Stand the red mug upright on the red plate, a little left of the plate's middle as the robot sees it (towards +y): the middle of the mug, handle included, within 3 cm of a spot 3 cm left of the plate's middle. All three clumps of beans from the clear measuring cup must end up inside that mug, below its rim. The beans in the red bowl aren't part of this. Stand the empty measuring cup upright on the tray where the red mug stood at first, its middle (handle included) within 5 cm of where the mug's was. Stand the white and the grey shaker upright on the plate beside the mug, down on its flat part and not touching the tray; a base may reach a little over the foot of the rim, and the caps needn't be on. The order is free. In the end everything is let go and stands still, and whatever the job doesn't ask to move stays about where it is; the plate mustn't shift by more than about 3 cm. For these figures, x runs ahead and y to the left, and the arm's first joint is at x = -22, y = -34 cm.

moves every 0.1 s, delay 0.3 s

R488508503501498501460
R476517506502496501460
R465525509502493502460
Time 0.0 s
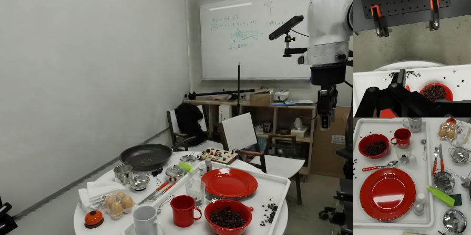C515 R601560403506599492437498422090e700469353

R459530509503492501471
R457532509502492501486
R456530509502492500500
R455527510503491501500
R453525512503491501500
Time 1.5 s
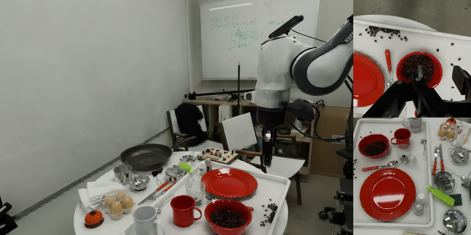C515 R564587412499600502458502409045e657457375

R452527512503493502500
R451528513503493502500
R451528512504493503500
R450528512504493503500
R450528512504494503500
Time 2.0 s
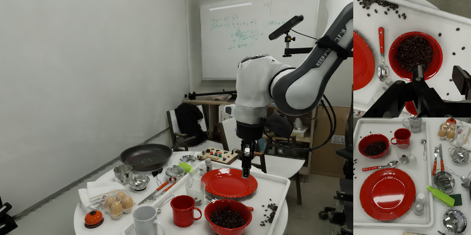C515 R549597416496600506468504405045e640460384

R451528512504494503500
R451528513504494503500
R451528513504494503500
R450528513504494503500
R450528513504494503500
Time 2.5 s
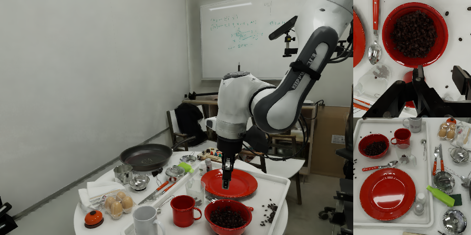C515 R534608419492599509478507403045e624468392

R450528513504493504500
R452526513504493504500
R462520511504495503500
R467517511504495502500
R471513510503495502500
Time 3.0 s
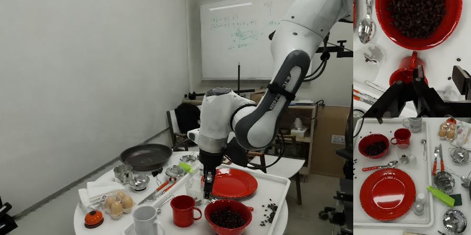C515 R519618423489599511485509401045e612478397

R473510509503495502500
R475508508503495502500
R478507507503496502500
R481506506503496502500
R483505506503497502500
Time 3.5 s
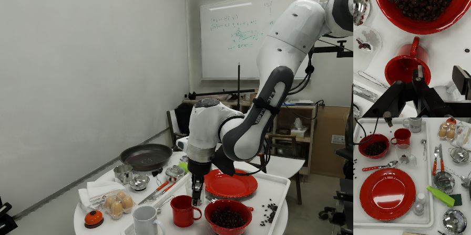C515 R510625425487598512490511401045e604486399

R484505506503497502500
R484505506503497502500
R484504506502497502500
R486503505502497502500
R489501504502497501500
